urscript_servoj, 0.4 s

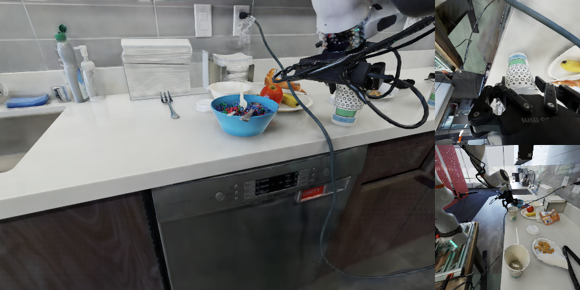R joints -12 9 39 -129 -46 110 136, 470 81 90, 5 -63 -77, 99 12 -4, 75. Camera 197 662 248, 73 -46 -50, -54 -84 0
servoj([-0.2037, 0.1657, 0.6784, -2.2495, -0.7944, 1.9218, 2.3718])
rq_move(38)

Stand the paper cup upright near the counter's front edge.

servoj([-0.1989, 0.1601, 0.6721, -2.2570, -0.7924, 1.9287, 2.3719])
